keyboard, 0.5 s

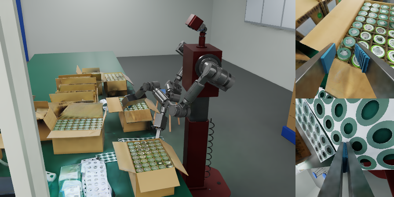R 61 901 1675, -21 85 -47, 28 52 81, 0. L -145 737 1845, -45 68 58, 80 2 60, 37. Camera 917, 0 34 94, 100 0 0

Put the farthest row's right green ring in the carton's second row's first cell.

L> a1 r2 s1 e3 l1 x26
